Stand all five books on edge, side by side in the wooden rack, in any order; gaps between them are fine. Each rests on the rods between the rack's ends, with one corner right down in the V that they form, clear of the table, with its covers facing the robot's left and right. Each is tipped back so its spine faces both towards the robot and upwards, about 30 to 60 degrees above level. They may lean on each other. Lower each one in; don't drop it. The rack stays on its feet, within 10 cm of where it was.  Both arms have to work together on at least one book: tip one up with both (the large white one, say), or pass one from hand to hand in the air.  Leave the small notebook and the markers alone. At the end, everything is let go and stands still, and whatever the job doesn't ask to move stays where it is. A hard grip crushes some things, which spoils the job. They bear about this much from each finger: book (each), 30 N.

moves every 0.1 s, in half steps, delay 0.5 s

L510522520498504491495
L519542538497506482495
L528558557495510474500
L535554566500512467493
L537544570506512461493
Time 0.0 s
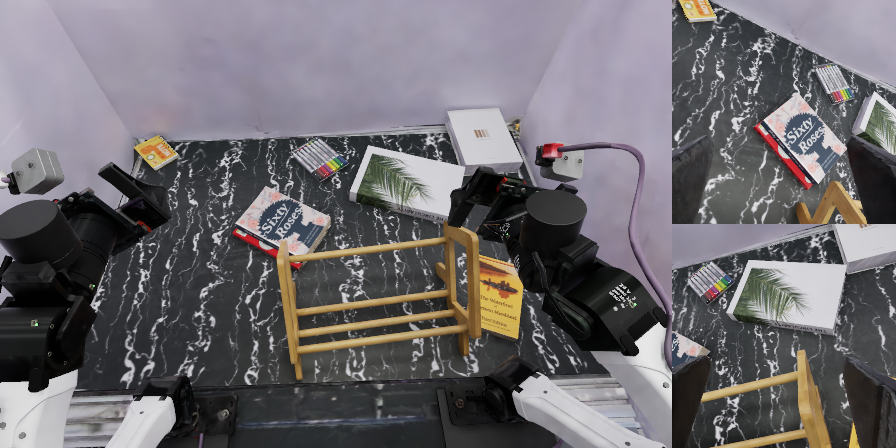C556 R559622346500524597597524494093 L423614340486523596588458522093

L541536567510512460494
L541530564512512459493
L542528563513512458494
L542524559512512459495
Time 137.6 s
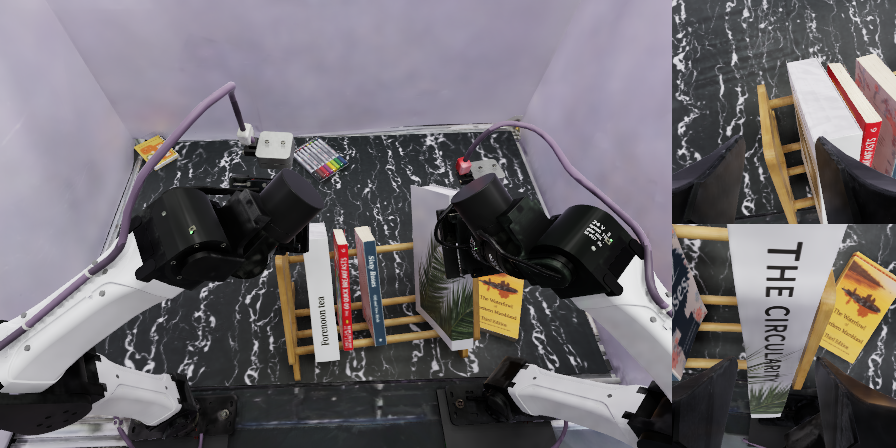C556 R552635328495575565599493515054 L478622334507558581600500491050

R523500510507506512500
R511506512507504512500
R508514517506506515500
R516530515502510513500
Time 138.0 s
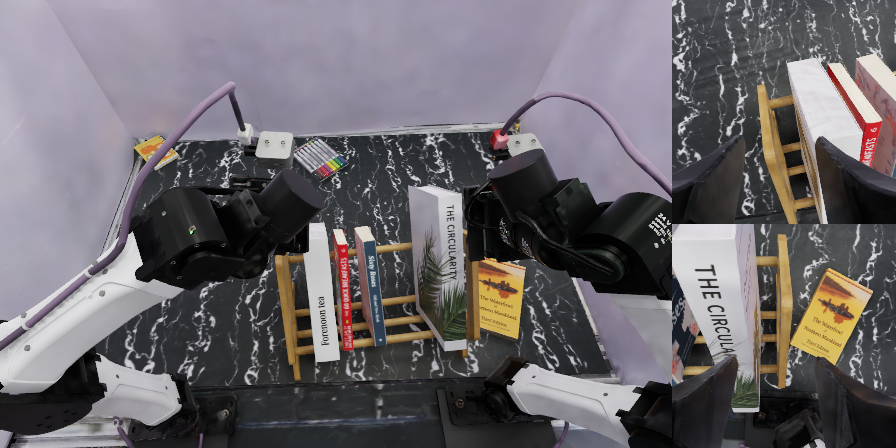C556 R561625328502572570600492506051 L478622334507558581600500491050

R510514523510508513500
R505514524510506513492
R505518524510508513492
R513534520505512514494
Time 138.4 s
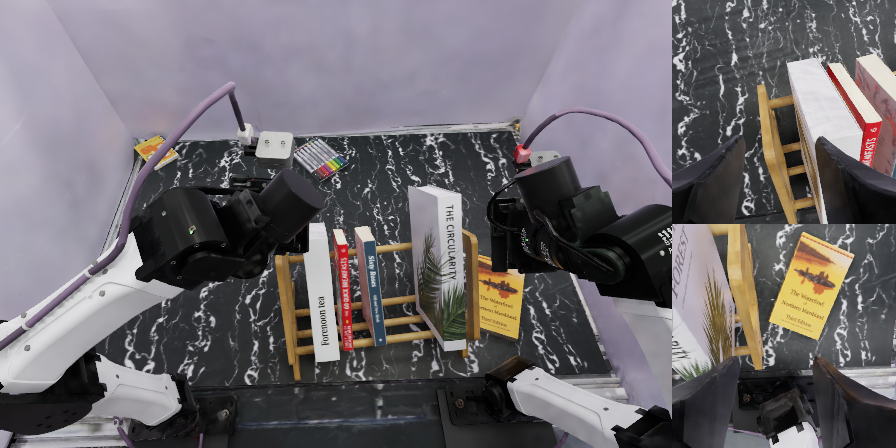C556 R569633324508579560600490500051 L478622334507558581600500491050

R506516531513508510500
R504518532513508510500
R504524532511508512500
R510540527507512512500
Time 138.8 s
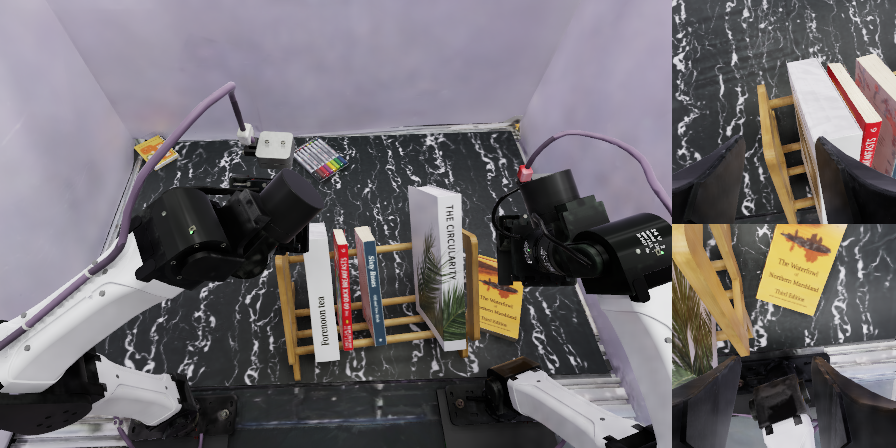C556 R574643320512587548599490493044 L478622334507558581600500491050

R513548528505514514494
R510548530507512512494
R510546533508512511495
R510548533508512511495
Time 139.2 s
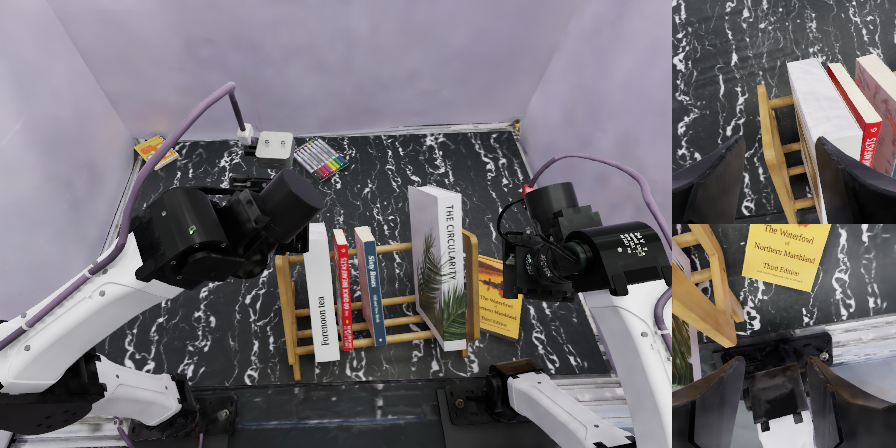C556 R578652315514592536599490487044 L478622334507558581600500491050

R511554534507512510500
R511554534507512510500
R512558536507510510500
R512564539507510510500
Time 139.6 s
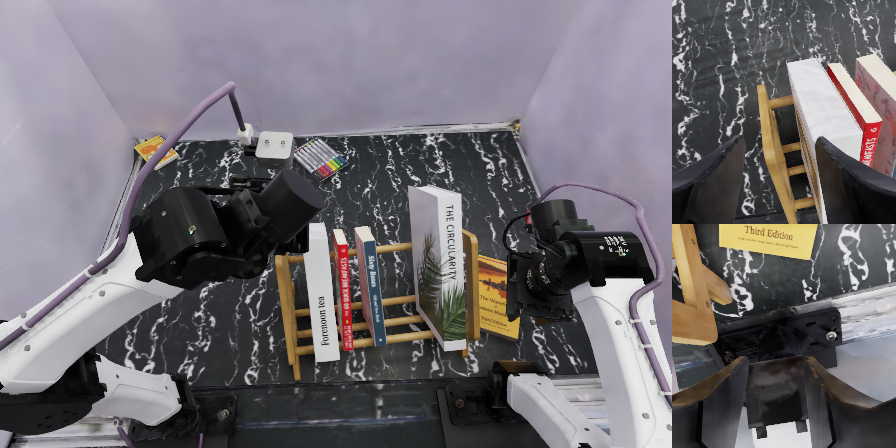C556 R581664309512598518597492478038 L478622334507558581600500491050

R513566540509508508500
R512550549515504504500
R512540559523502500500
R512536566528500497500
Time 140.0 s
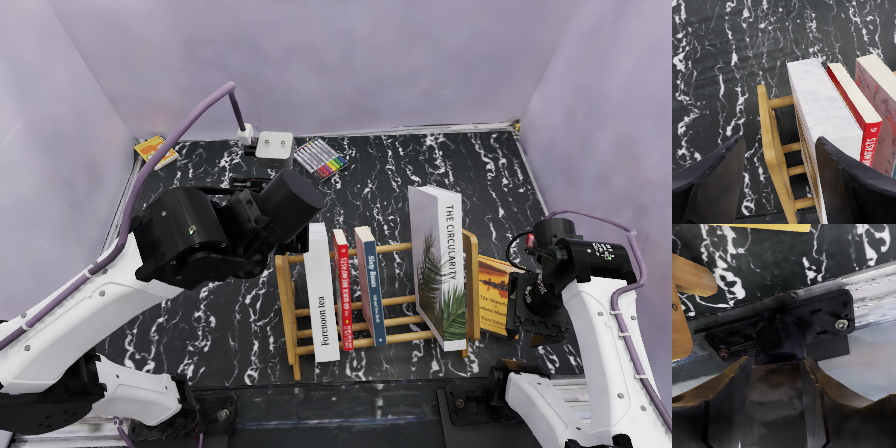C556 R582675303508600504595494471034 L478622334507558581600500491050

R514536565529502496500
R514534565529502496500
R516526568529502496500
R515520569529502496500
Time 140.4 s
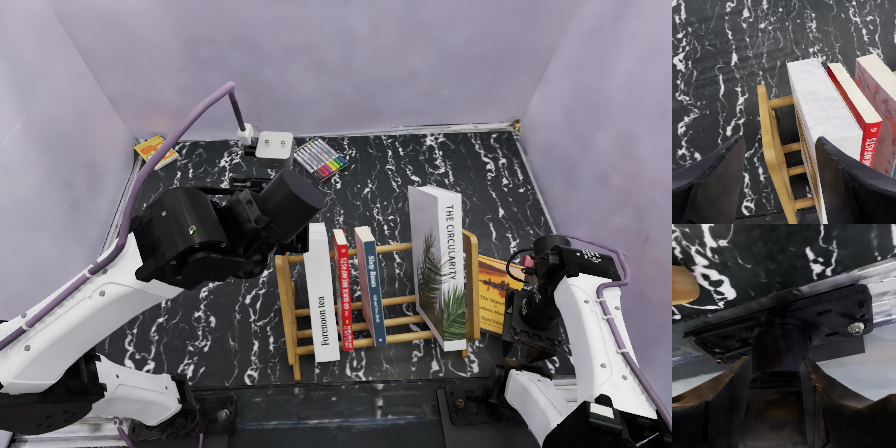C556 R582685299502600493594496467034 L478622334507558581600500491050

R516518568529502496500
R515518566529502496500
R514518565529502496500
R514514565528500494500
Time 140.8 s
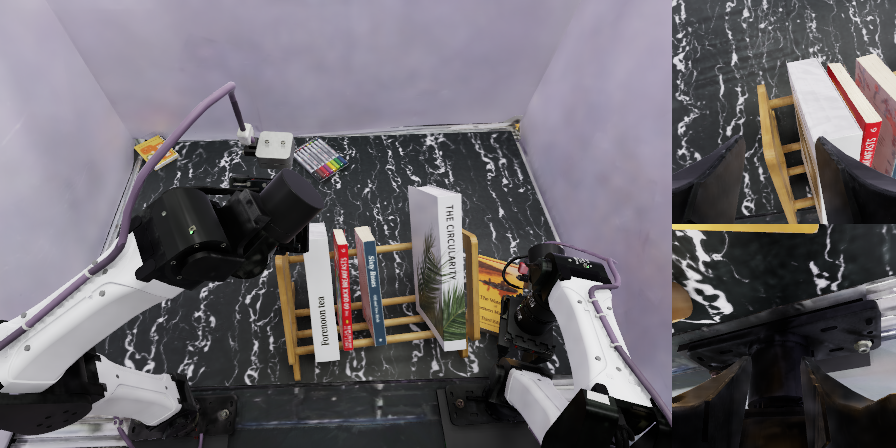C556 R582691299501600492594496467034 L478622334507558581600500491050

R514508565528500494500
R514504565528500494500
R515500564528500494500
R514500562528500494500
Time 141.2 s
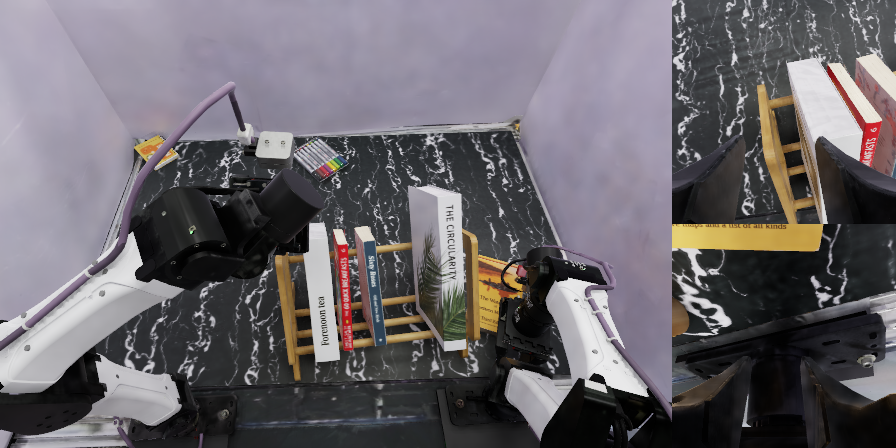C556 R582694299500600492594497466034 L478622334507558581600500491050

R513498560528500494500
R513498560526500495500
R512498556525500494500
R510498550522502496500
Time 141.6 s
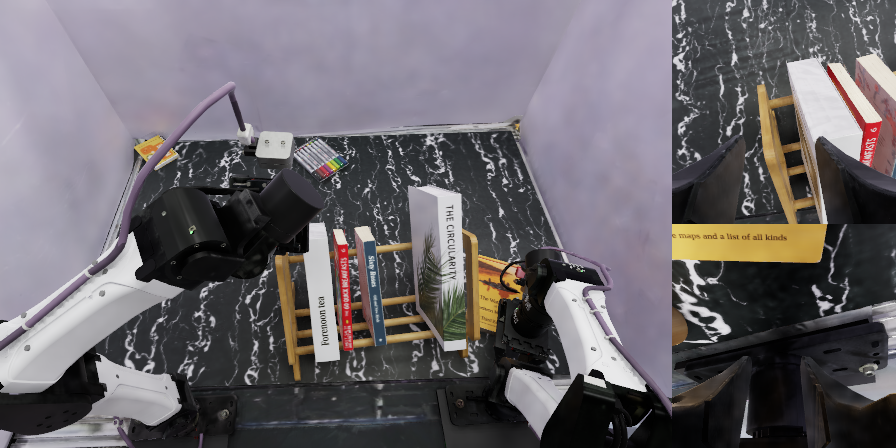C556 R582695299500600492594497466034 L478622334507558581600500491050

R510496543519502496500
R507494532513502498500
R505494524509500498500
R502494513
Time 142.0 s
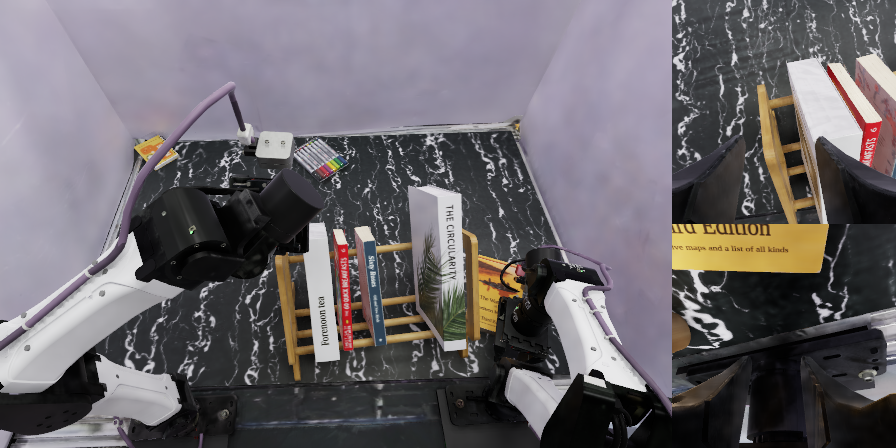C556 R583696301501600496594498467034 L478622334507558581600500491050

R501498504
hold
hold
hold
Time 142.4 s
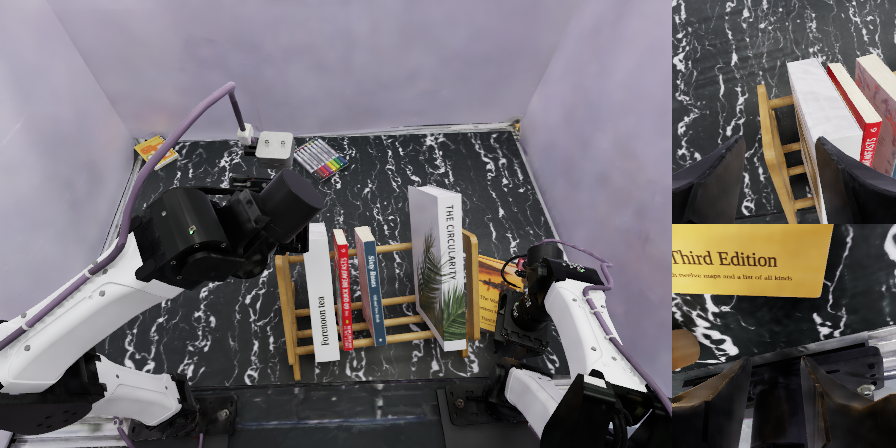C556 R584695306502600502594499466034 L478622334507558581600500491050

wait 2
R496518498
R494538499
R494552502500504500500
R493562500
R499546516
R504532529
R518520534500492500500
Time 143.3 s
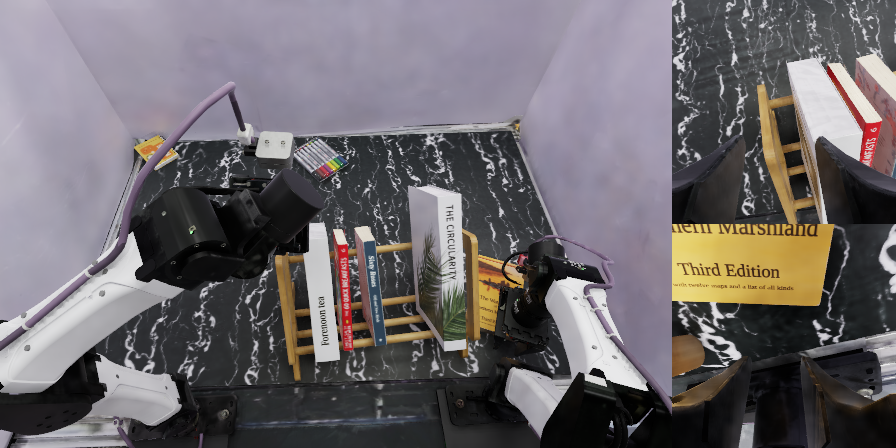C556 R584696307502600504594499466034 L478622334507558581600500491050

R526512535502484499500
R544502549505468496500
R560498560505454496500
R567500569505442496500
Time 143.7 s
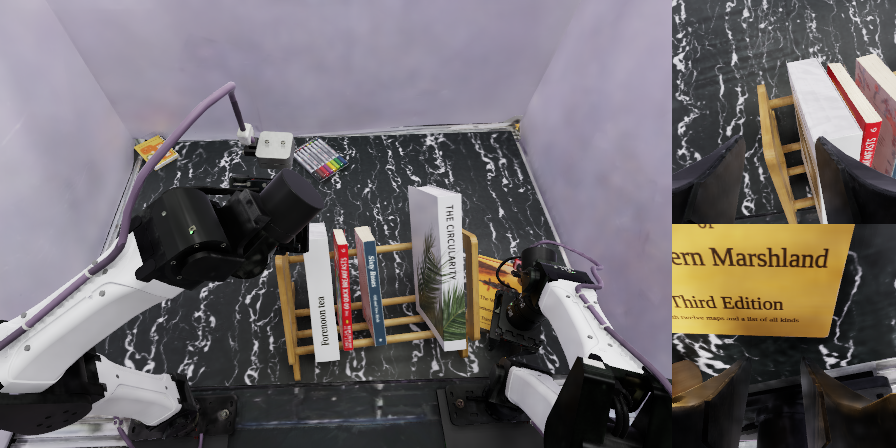C556 R584702308502600503594499465034 L478622334507558581600500491050

R571502581508436497500
R566502591510432497500
R563504598512430496500
R557504602513430498500
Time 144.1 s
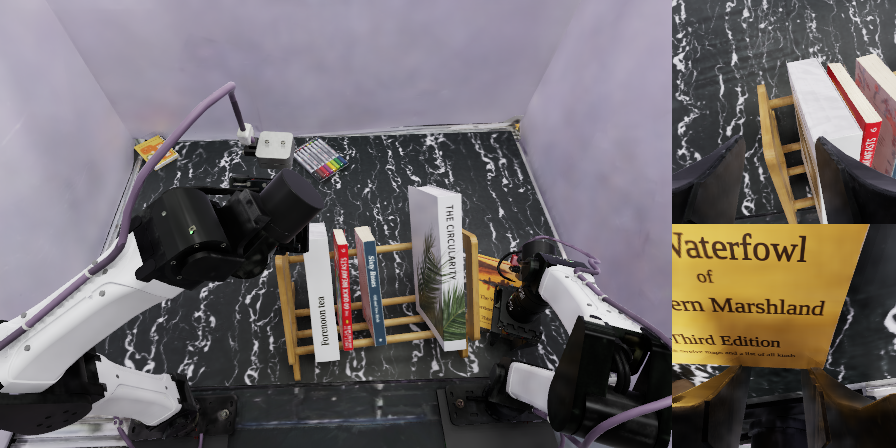C556 R587704312501600499596499473034 L478622334507558581600500491050

R551506604513432498500
R542504606513432498500
R536506608512432499500
R527506610512434499500
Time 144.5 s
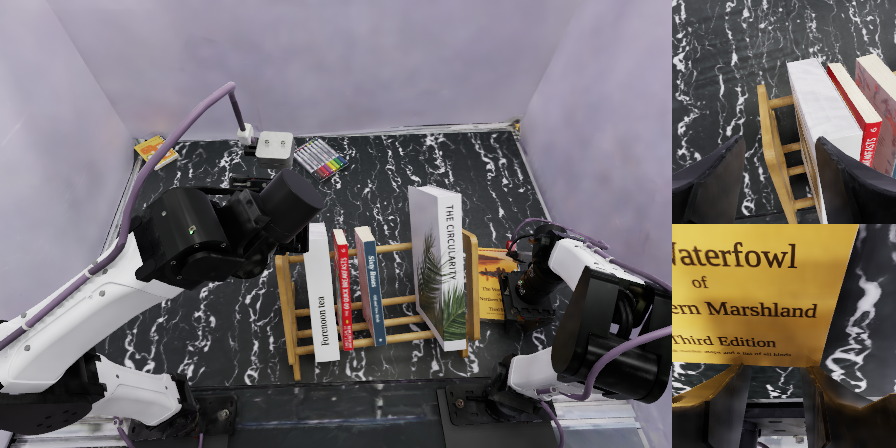C556 R596703322499600497600501499034 L478622334507558581600500491050

R517506610509432498500
R506508608507432500500
R499508608508432501500
R491508604506434501500
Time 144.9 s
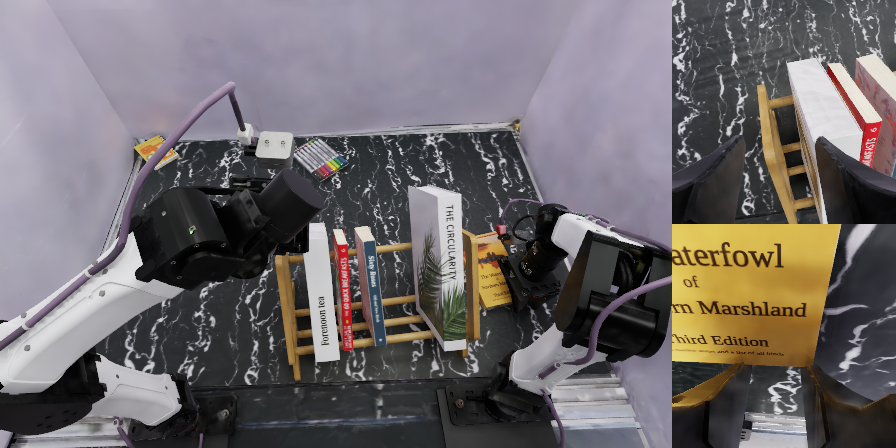C556 R603703334500600498596501528034 L478622334507558581600500491050

R484508602504434502500
R475508599502434503500
R467510595502434503500
R459510588501434504500
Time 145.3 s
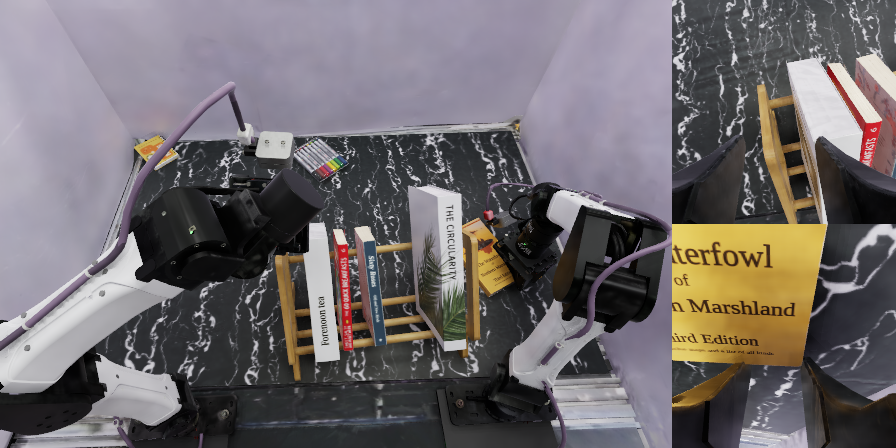C556 R606703349500600500584500554034 L478622334507558581600500491050

R451510582498434504500
R445512579498434504500
R438512574498434504500
R429514569496434505500
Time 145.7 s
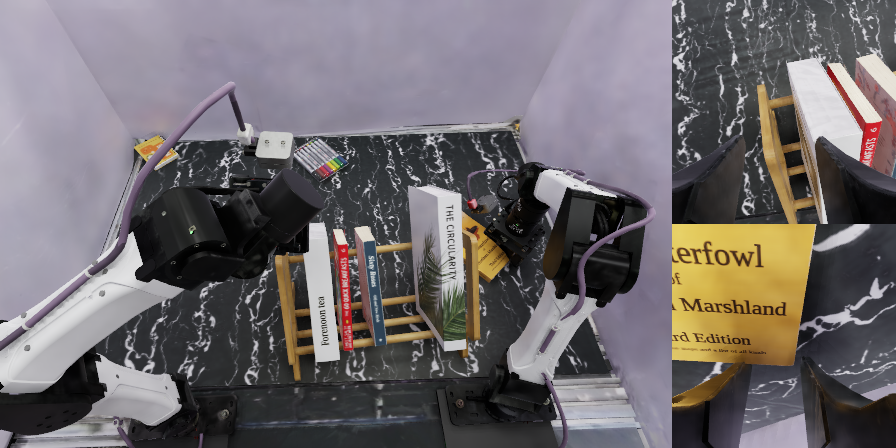C556 R605703365501600502565498576034 L478622334507558581600500491050

R424516565496434505500
R419516559495434506500
R419518549495438506500
R433518531493450508500
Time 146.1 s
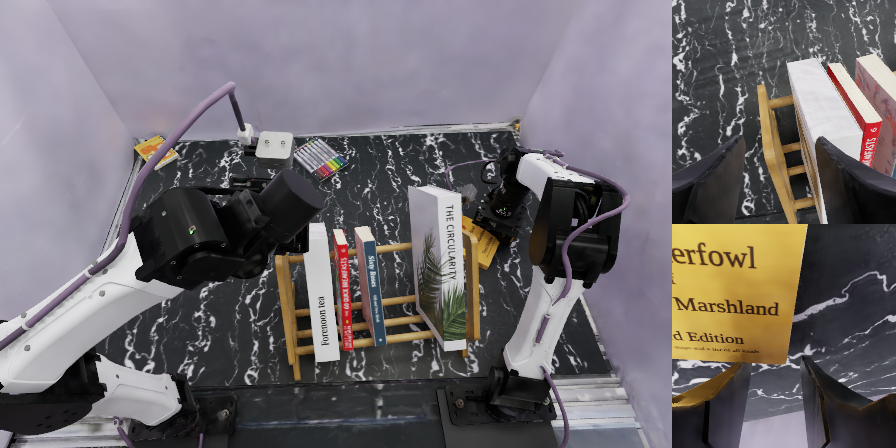C556 R599702378501600502541497591034 L478622334507558581600500491050

R437520522492456506500
R442520516492462506500
R444522515492464506500
R444522509492468506500
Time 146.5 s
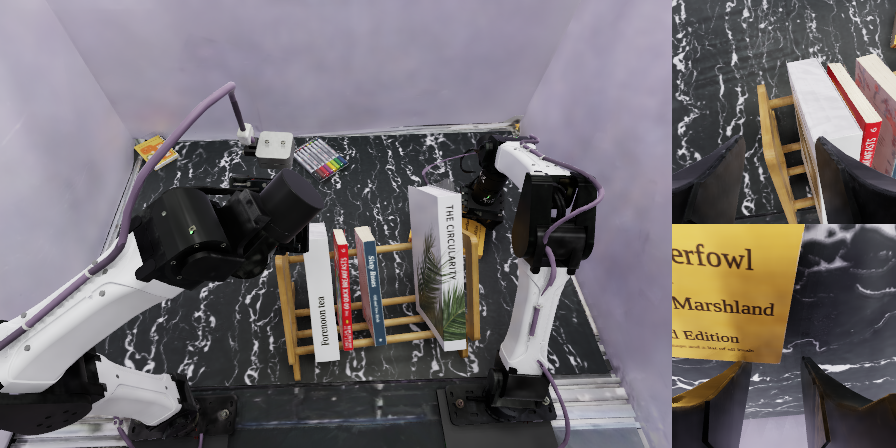C556 R590702388501600503513497599034 L478622334507558581600500491050

R449522506493472508500
R452522503493476508500
R456524501493478508500
R456524501493478508500
